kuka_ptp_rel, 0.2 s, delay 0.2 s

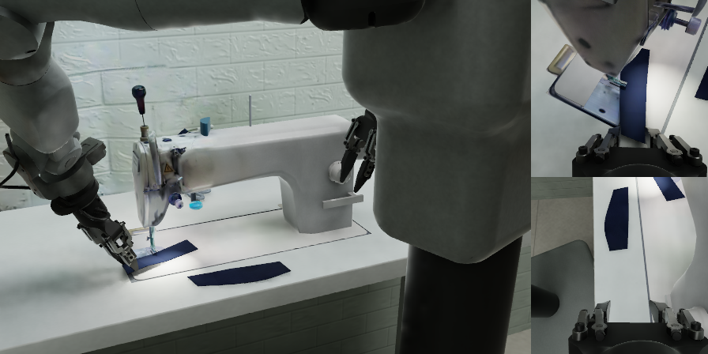R joints 79 33 -148 127 74 -19 -10, 328 -202 141, 15 35 -93, 92 -39 0, 54. L joints -23 -57 98 -64 -54 5 39, 542 140 18, 5 -47 -88, -99 -10 0, 34. Camera -355 661 561, 68 -64 -35, -69 -72 0

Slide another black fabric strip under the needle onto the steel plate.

R: GRIP(54.1)
L: PTP_REL {A1 1.18, A2 -3.42, A3 -0.45, A4 6.37, A5 1.76, A6 -4.46, A7 4.46}
L: GRIP(30.7)
